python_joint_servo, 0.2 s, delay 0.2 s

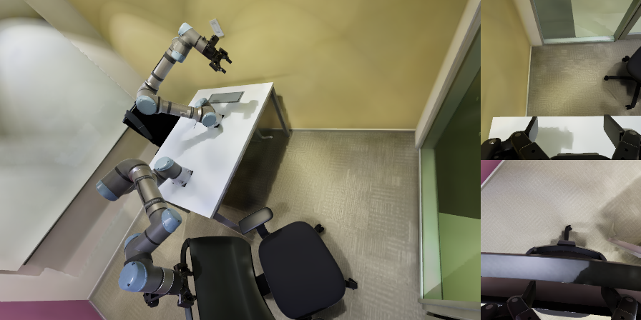R joints -117 -130 -54 -82 90 103, 634 -759 198, 5 -3 -100, -76 65 -6, 87. L joints -44 -53 -110 -85 70 42, 373 344 425, 49 2 -87, 1 -100 -1, 87. Camera 1159 -544 970, -56 37 -74, 82 38 -42
right.servo_j([-2.043, -2.272, -0.943, -1.430, 1.567, 1.794])
right.gripper.move(0.087)
left.servo_j([-0.762, -0.919, -1.922, -1.487, 1.223, 0.726])
left.gripper.move(0.087)

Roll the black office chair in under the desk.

right.servo_j([-1.997, -2.285, -0.926, -1.423, 1.565, 1.751])
right.gripper.move(0.088)
left.gripper.move(0.088)
